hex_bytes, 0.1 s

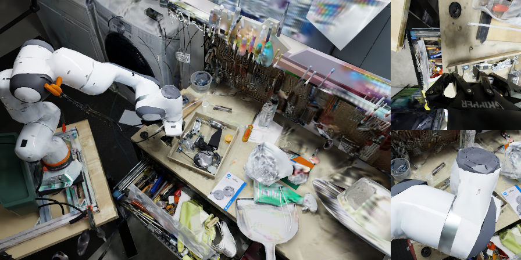R -103 1144 735, -3 100 2, 63 0 78, 50. Camera 1227, 0 82 57, 100 0 0

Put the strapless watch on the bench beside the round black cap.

7DC80A7F87FA7EC7FF70B
